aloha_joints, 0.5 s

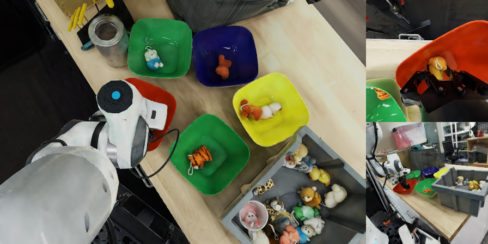R joints 3 19 14 -142 -18 162 51, 444 159 25, 1 0 -100, 33 94 0, 51. Camera 394 -31 863, 15 11 -98, 58 -82 0
[0.046, 0.340, 0.246, -2.482, -0.313, 2.820, 0.890, 0.59]

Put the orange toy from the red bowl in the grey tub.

[-0.036, 0.041, 0.355, -2.510, -0.057, 2.567, 0.682, 0.13]
